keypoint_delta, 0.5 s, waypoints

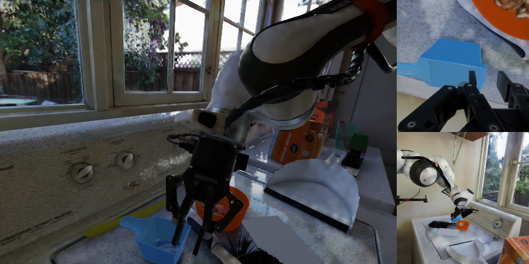R -1 251 251, -27 85 -46, 94 12 -33, 33. Camera 300, 2 26 96, 100 -7 0

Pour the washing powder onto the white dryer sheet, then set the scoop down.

R495504498500501504491502507
